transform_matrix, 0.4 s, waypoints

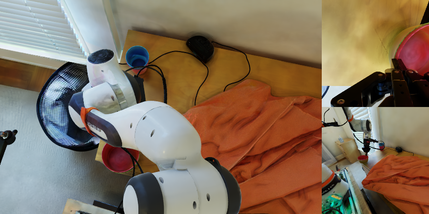R 346 195 67, -42 -20 -89, -81 -37 46, 2. Camera 196 6 1338, 22 7 -97, 30 -95 0
matrix: 0.417 -0.806 -0.421 0.346 -0.909 -0.367 -0.196 0.195 0.004 0.464 -0.886 0.067; gripper: 0.002

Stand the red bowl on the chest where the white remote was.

matrix: 0.420 -0.864 -0.280 0.342 -0.908 -0.400 -0.127 0.193 -0.002 0.307 -0.952 0.086; gripper: 0.000
